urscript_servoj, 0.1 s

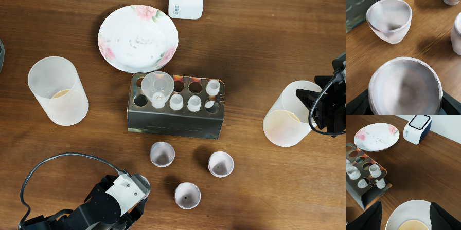R joints -31 74 55 -40 -54 -49, 324 -277 229, 67 55 -49, 61 -79 -5, 45. L joints -59 58 4 13 -12 -6, 163 52 43, 56 -51 -65, -71 -70 -6, 55. Camera 4 3 856, 38 -4 -92, 1 -100 4
servoj([-0.5420, 1.2909, 0.9682, -0.6909, -0.9487, -0.8524]) # right
rq_move(138) # right
servoj([-1.0370, 1.0204, 0.0756, 0.2242, -0.2172, -0.1074]) # left
rq_move(114) # left

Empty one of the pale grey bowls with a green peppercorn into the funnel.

rq_move(136) # right
servoj([-1.0218, 1.0138, 0.0385, 0.2458, -0.1675, -0.1260]) # left
rq_move(125) # left
